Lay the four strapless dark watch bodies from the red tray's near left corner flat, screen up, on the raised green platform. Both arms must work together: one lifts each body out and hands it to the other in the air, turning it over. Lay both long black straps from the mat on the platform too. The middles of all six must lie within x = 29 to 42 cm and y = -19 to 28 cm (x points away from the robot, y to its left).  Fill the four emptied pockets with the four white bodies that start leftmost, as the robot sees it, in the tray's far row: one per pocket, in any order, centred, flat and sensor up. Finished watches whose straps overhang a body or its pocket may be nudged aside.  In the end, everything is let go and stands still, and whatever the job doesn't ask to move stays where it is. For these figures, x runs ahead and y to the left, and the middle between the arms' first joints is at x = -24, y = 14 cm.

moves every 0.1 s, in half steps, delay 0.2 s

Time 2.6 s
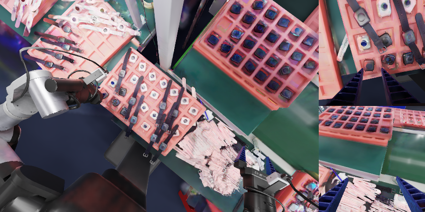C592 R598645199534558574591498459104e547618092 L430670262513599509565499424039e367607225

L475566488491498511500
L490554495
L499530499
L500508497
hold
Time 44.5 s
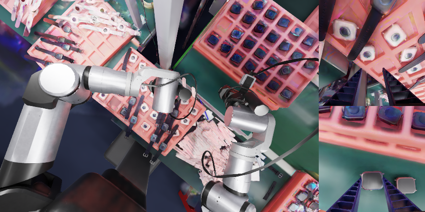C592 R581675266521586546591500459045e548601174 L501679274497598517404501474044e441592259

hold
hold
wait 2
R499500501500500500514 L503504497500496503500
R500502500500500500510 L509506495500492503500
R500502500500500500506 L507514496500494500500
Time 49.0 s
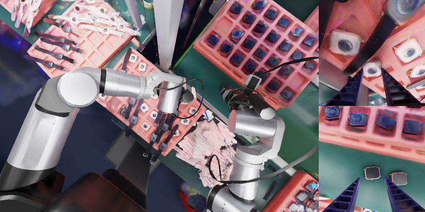C592 R580665264521587545591500459054e553601170 L504689272495598517405500470039e450588257

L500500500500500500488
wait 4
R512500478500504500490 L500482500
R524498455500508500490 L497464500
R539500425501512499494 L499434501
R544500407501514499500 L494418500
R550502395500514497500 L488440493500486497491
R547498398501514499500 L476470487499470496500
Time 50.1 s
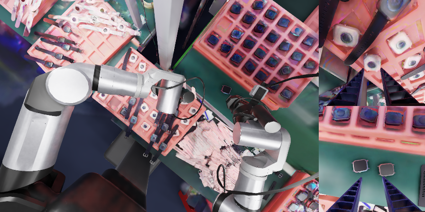C592 R587665252524586544587500452045e559604161 L502680272494598517405500470032e448583259

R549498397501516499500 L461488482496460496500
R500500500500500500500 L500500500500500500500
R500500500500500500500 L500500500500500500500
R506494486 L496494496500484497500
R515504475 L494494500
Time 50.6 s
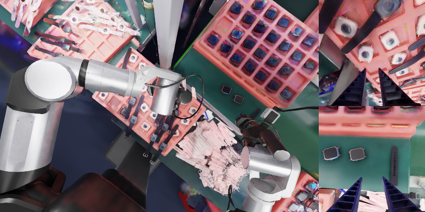C592 R596665235529586542583499444045e565607144 L498675270494599515411502455027e444579261

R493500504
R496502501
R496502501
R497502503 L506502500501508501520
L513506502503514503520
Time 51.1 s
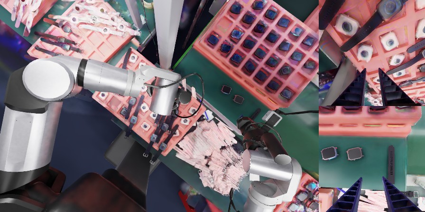C592 R598664232530586541582499442045e566606142 L498674270494599515413502451027e444579261

L520516506504522504511
L525520509507528504500
L517526506506518503500
L508530503501506501500
L500520503
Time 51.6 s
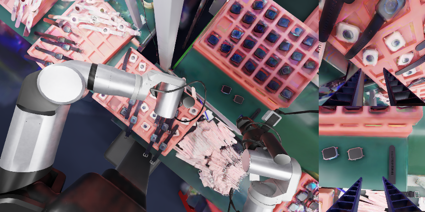C592 R598664232530586541582499442045e566607142 L502678271494598519406501467047e448581259

L498506504
hold
hold
hold
hold
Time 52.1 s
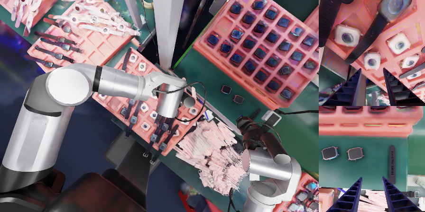C592 R598665232530586541582499442045e566607142 L503681271494598520405500468047e449583258

L499506501
L499510501
L499512501
L499510501
L499510501501502501500
L499510501
L499510501
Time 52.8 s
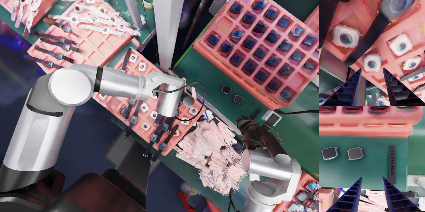C592 R598665232530586541582499442045e566607142 L502683272494598520405500468047e449584258

L499506501
L500506500e507490499
L500510500e509490497
L501506504
L501506501
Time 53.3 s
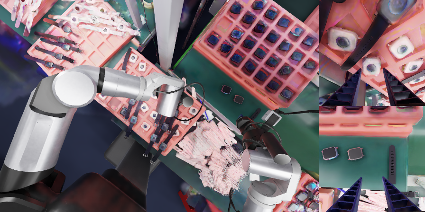C592 R598665232530586541582499442045e566607142 L502686272493598520405500469047e450585257

L500508500
L499510499
L499506501500500500480
L500502500500500500480
L500500500500500500488
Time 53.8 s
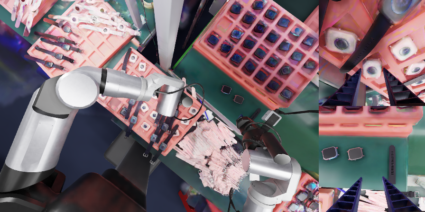C592 R598665232530586541582499442045e566607142 L502687272494598520405500469043e451585257

L499500501500500500488
L499500501500500500488
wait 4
L500482500
L500462500
R511500476500504500500 L503436497
R521500455500506500500 L499420496
R536500430501510499500 L490442493500486494490
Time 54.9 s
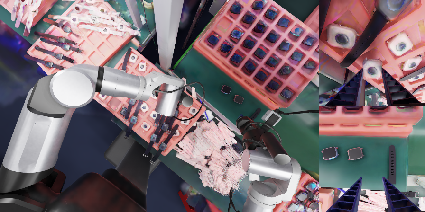C592 R598665232530586541582499442045e566607141 L501683272493598520405499469039e449582258

R542500416501514499500 L481470488500472492490
R544500409501514499500 L461490482500462492490
R542498414501514499500 L453498479499454490490
R544500412501514499500 L446504474496454490490
R544502412503514500500 L446504474498454489490
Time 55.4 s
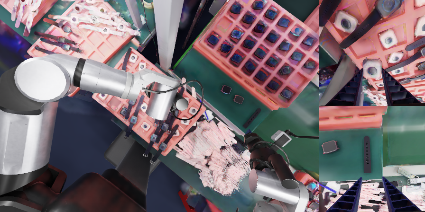C592 R608665212536585539575499434045e568606125 L495673270494598519416505446039e442575261

R544504409503514500500 L448504474498452489490
R544504409501514499500 L448504474496452490490
R544506409501516499500 L447504476497452491490e443512507
R545508411503516497500 L446506474497452491490e440514504
R544510409501514499500 L447506473496452490490
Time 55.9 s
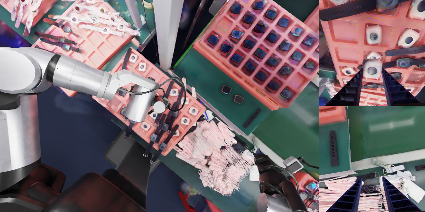C592 R620665189541584535566499425045e567602107 L480674264496599515451511414039e428574264

R544512409500512500500 L448504474497452491490
R547514410501512499500 L447504476496452493490
R545518408501512499500e479496460 L447504476496452493490
R544520407500512500500 L447504476496452493490
R544520409500512500500 L447506473496452493490
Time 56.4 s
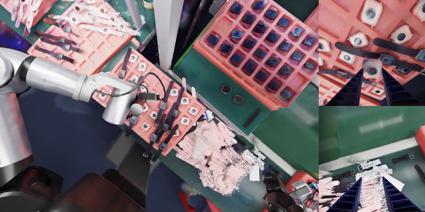C592 R632669166546583532557500418045e563598094 L465676258498599511497511401039e413575264

R547522410501512499500 L446504477496452493490
R547524410501514499500 L447504476495452494490e437498482
R545524408501514499500 L447504476495450494490e440496480
R544524409501512499500 L446506474495450494490
R542530411501514499500 L450508479496454496490
